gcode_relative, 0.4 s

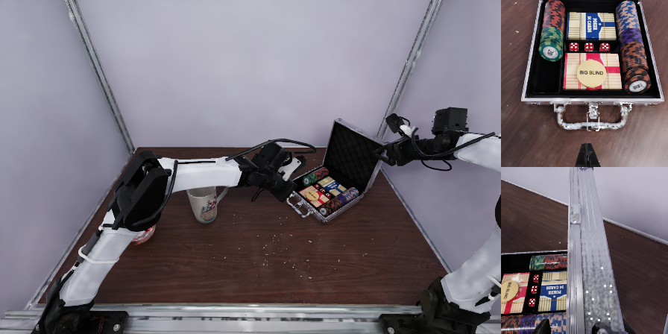R 441 -410 214, 71 43 -55, 52 -85 1, 54. L 369 -120 109, 41 -60 -69, -83 -56 0, 0. Camera -178 6 652, 77 1 -63, 1 -100 0

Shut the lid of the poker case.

T1 G91 G1 X-38.1 Y57.8 Z-14.6 A-15.9 B-7.6 C9.3 S52.1
